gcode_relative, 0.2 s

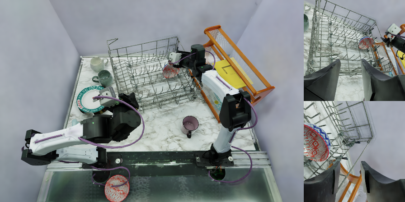R 537 -139 239, 78 49 -40, 55 -22 80, 39. L 196 132 366, 100 3 -8, 7 -86 51, 39. Camera -166 43 956, 50 -1 -87, -2 -100 1

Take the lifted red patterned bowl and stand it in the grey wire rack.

T1 G91 G1 X-0.2 Y0.2 Z-1.2 A0.0 B0.1 C-0.2 S39.9
T2 G91 G1 X0.0 Y0.0 Z0.0 A0.0 B0.0 C0.0 S39.7
